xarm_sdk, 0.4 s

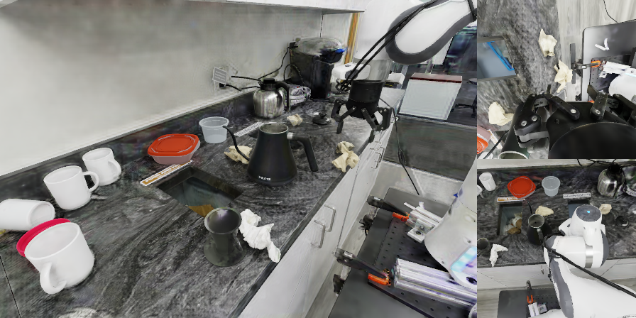R 298 -111 104, 0 2 -100, -99 10 0, 88. Camera 143 576 401, 58 -65 -50, -76 -65 -4
arm.set_servo_cartesian([298.2, -110.8, 104.1, 179.8, 1.0, -96.0])
arm.set_gripper_position(849)

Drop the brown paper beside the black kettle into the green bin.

arm.set_servo_cartesian([306.5, -121.2, 93.4, 179.7, 0.0, -94.1])
